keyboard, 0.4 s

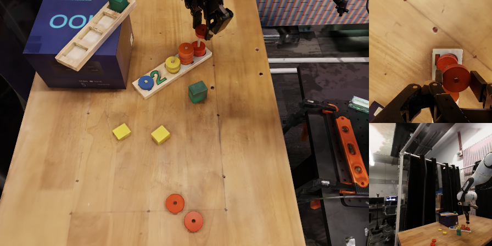R 45 464 478, -1 100 3, 62 3 -79, 36. Camera 552, 0 89 45, 100 0 0

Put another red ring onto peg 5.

> f1 w1 x36
